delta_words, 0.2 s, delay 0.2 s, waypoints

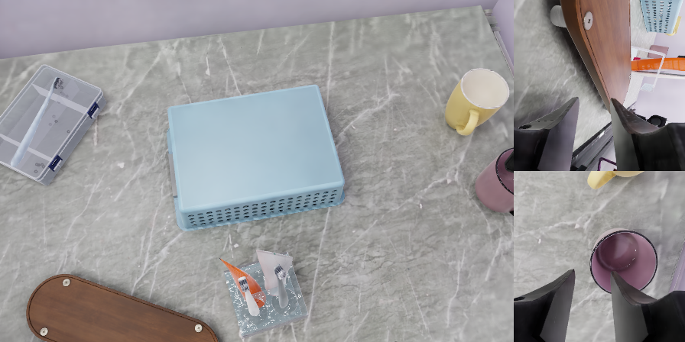R 389 587 267, -17 82 55, 95 -1 31, 36. L -285 703 -25, 51 42 75, 30 -90 31, 33. Camera 743, 0 92 39, 100 0 0

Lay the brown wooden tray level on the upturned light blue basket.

R left 1 down 2 near 1 tipnear 1 cw 1 open 1 L right 11 up 5 away 7 tipaway 1 ccw 2 tipright 6 open 1
